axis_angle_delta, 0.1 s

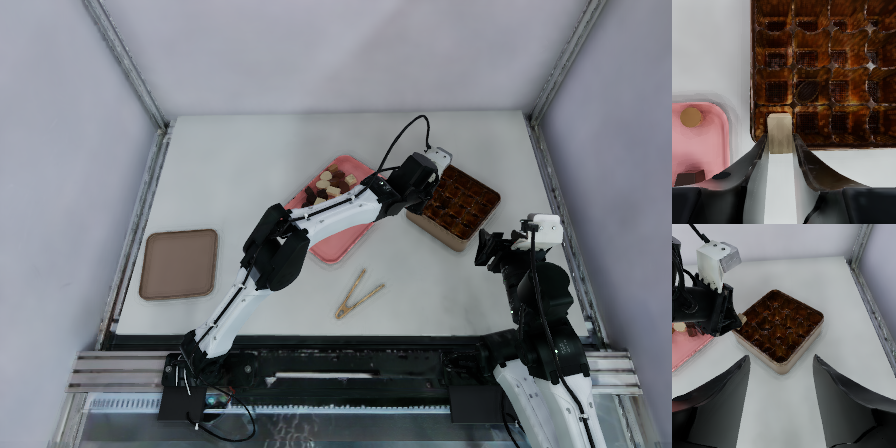R 211 -301 252, 99 -3 -10, -3 -100 -4, 54. L 398 -188 98, 57 -52 -63, -67 -74 0, 21. Camera -171 -3 957, 50 3 -87, 0 -100 -3

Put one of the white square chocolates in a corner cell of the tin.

right position: 0.0 0.0 0.0; gripper: 5.4
left position: 0.6 -0.1 -2.4; rotation: -0.41 -0.23 0.88 0.4; gripper: 0.0
